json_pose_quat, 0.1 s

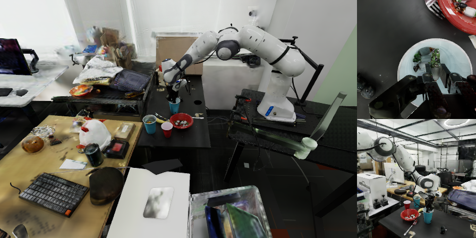R 670 -28 94, -17 4 -98, 27 96 -1, 16. Camera 201 1063 926, 28 -71 -64, -93 -37 0
{"arm": {"position": [0.670, -0.028, 0.094], "rotation": [0.089, -0.137, -0.987, -0.010], "gripper": 0.016}}

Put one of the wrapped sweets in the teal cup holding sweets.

{"arm": {"rotation": [0.089, -0.135, -0.987, -0.010], "gripper": 0.003}}
